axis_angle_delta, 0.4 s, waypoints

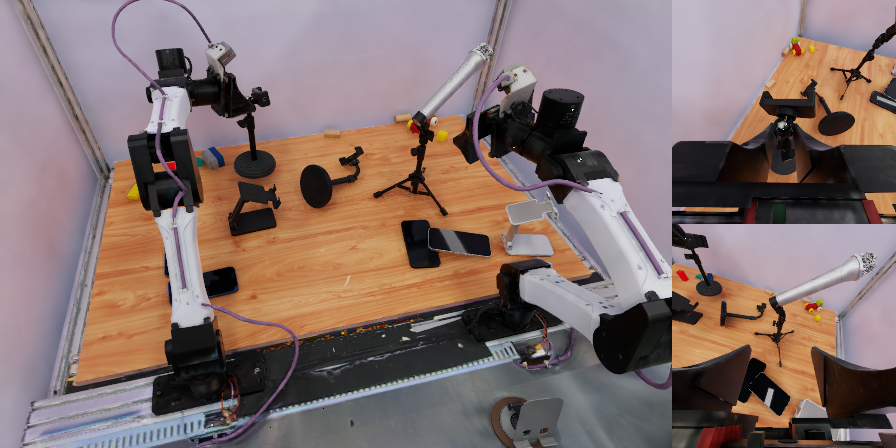R 251 -279 305, 96 22 -14, 25 -96 16, 86. L 578 149 241, 37 -90 -23, -92 -39 0, 26. Camera -403 163 779, 69 -16 -70, -23 -97 0

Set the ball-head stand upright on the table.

right position: 0.0 0.0 0.0
left position: -2.4 4.2 -3.6; rotation: -0.44 -0.05 -0.90 6.1; gripper: 0.0
